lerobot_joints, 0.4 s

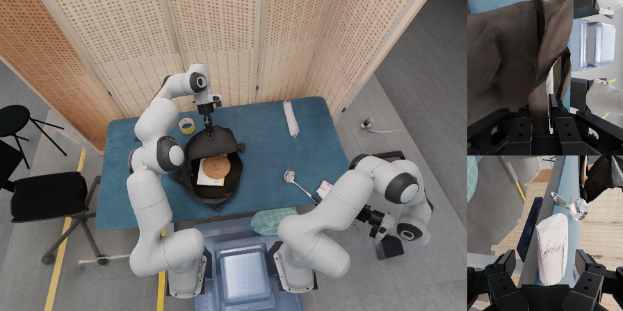R joints -40 54 -42 -118 65 72 46, 216 -560 20, 59 74 -32, 22 23 95, 67. L joints 16 50 -40 -65 9 67 19, 555 118 228, -67 -11 -73, -73 -3 68, 9. Camera -115 6 1225, 48 0 -88, -4 -100 -2
{"right_j1.pos": -40.1, "right_j2.pos": 53.7, "right_j3.pos": -42.1, "right_j4.pos": -117.7, "right_j5.pos": 65.3, "right_j6.pos": 72.2, "right_j7.pos": 46.4, "right_grip.pos": 79, "left_j1.pos": 16.4, "left_j2.pos": 49.8, "left_j3.pos": -39.9, "left_j4.pos": -64.5, "left_j5.pos": 9.0, "left_j6.pos": 66.9, "left_j7.pos": 18.7, "left_grip.pos": 10}

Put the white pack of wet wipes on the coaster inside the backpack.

{"right_j1.pos": -38.3, "right_j2.pos": 52.0, "right_j3.pos": -42.4, "right_j4.pos": -120.3, "right_j5.pos": 67.3, "right_j6.pos": 74.5, "right_j7.pos": 45.9, "right_grip.pos": 39, "left_j1.pos": 16.4, "left_j2.pos": 49.8, "left_j3.pos": -39.9, "left_j4.pos": -64.5, "left_j5.pos": 8.9, "left_j6.pos": 66.9, "left_j7.pos": 18.7, "left_grip.pos": 1}
